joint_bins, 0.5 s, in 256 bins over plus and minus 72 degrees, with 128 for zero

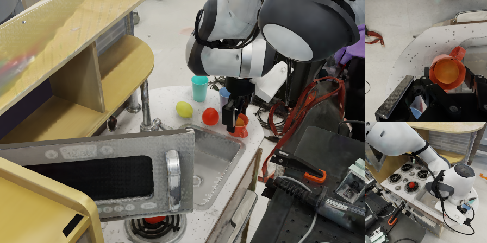R joints 3 68 -34 -95 59 144 -64, 537 -315 31, -1 1 -100, 1 100 1, 59. Camera 212 517 816, 38 -65 -66, -86 -51 0

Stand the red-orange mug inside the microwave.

128 128 128 128 128 128 128 54
